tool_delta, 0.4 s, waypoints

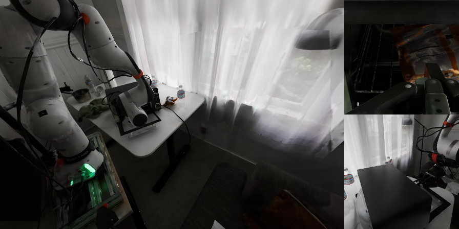R -327 506 752, -45 32 83, 88 1 47, 0. Camera 657, -4 62 78, 100 7 0

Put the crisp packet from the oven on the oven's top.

R506492567499501500500
